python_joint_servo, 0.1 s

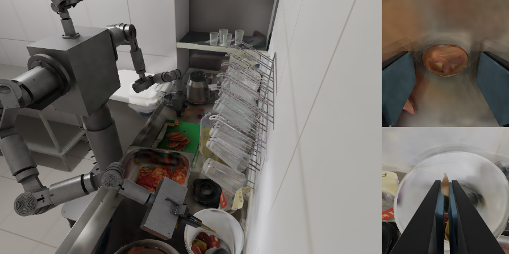R joints 139 -62 44 78 19 -49 -131, 642 -442 227, 84 7 -53, -3 -98 -18, 3. L joints -96 -89 114 -111 -4 116 -23, 328 377 22, 0 1 -100, -4 -100 -1, 54. Camera 726 -793 888, -21 75 -63, 96 27 0
right.servo_j([2.423, -1.082, 0.766, 1.363, 0.336, -0.861, -2.291])
right.gripper.move(0.003)
left.servo_j([-1.673, -1.550, 1.997, -1.939, -0.062, 2.023, -0.404])
left.gripper.move(0.054)

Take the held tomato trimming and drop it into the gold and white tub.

right.servo_j([2.424, -1.087, 0.762, 1.353, 0.331, -0.859, -2.290])
right.gripper.move(0.000)
left.servo_j([-1.670, -1.549, 1.991, -1.934, -0.065, 2.013, -0.402])
